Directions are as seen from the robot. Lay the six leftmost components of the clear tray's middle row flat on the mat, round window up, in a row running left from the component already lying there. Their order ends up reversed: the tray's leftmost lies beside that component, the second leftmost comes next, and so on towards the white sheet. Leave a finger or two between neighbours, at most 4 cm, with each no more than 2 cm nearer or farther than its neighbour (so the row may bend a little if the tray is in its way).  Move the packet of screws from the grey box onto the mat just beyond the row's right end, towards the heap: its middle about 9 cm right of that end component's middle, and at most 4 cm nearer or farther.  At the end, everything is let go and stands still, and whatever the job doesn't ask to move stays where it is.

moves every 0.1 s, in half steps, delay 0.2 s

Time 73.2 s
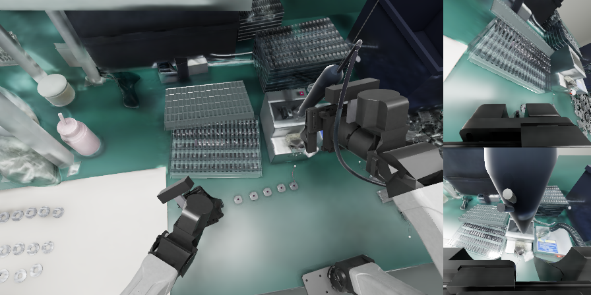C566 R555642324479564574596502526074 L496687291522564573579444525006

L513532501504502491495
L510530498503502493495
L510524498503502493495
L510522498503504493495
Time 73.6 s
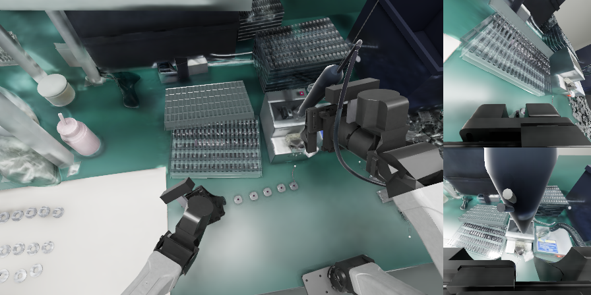C566 R555642324479564574596502526074 L497691293524561576577441523006

L507526494501504494495
L505528493
L505528493
L504524491
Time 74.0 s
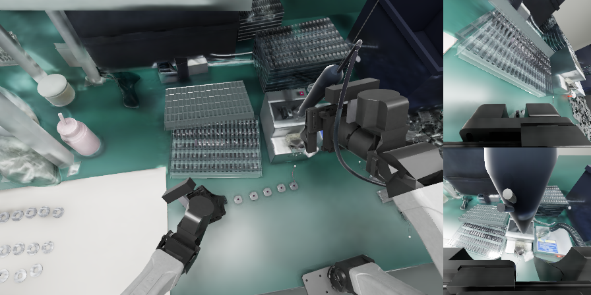C566 R555642324479564574596502526074 L498693294525560577576440523006

L504518489
L504512489
L504510489
L504512489
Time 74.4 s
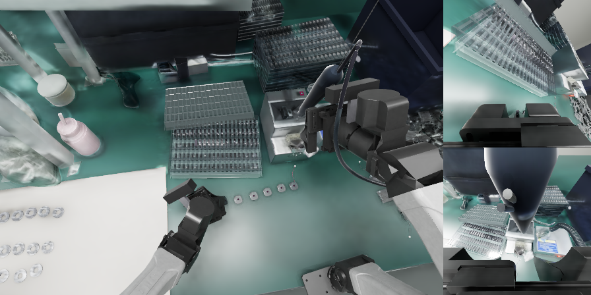C566 R555642324479564574596502526074 L498696294525559576576439522006

L504512489
L502512489
L503506493
hold
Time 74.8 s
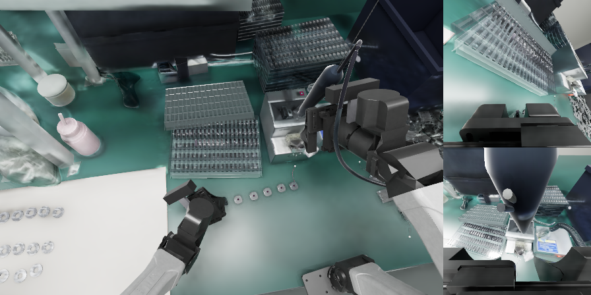C566 R555642324479564574596502526074 L499696294526559576576439522006

hold
hold
hold
hold
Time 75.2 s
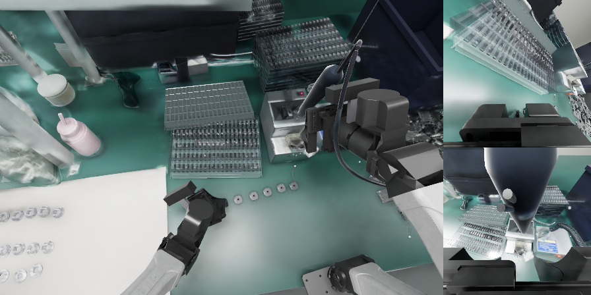C566 R555642324479564574596502526074 L499697293527559576575438521006

hold
L498502500500498502514
L498502500500498502507
L498502500500498502506
L498502500500500500494
hold
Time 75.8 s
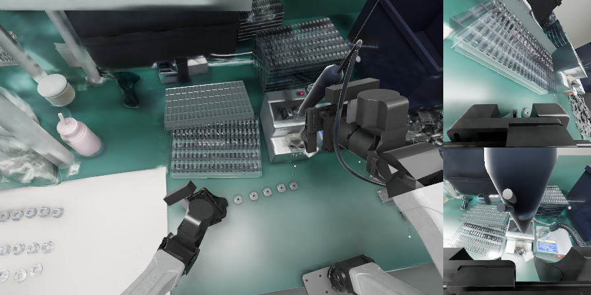C566 R555642324479564574596502526074 L499697293527559576575438521013

hold
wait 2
L480478494
L460456489
L450412479
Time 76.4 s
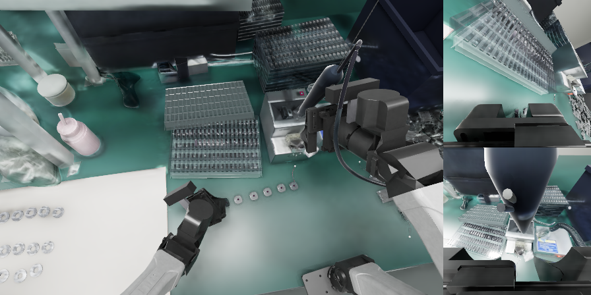C566 R555642324479564574596502526074 L499697293527559576575438521012

L446370478
L460356505504504509500
L472370529501510520500
L483420559497512531500
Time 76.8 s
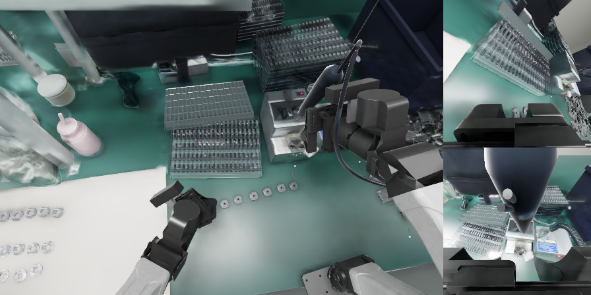C566 R555642324479564574596502526074 L492686291526559577575437523012

L482464566492512539500
L482512566487512544500
L479536532484508537500
L474528537486508536500
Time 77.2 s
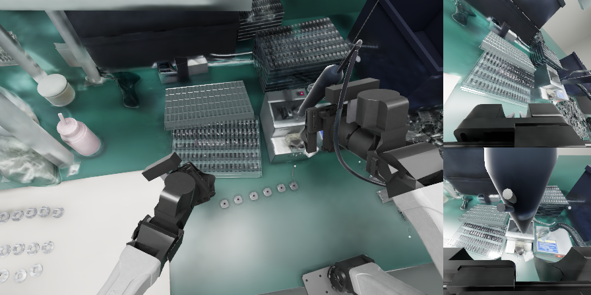C566 R555642324479564574596502526074 L491668304524556580581443515012

L470506550492508537500
L474488576498508537500
L470486583501510541500
L462496576498510546500
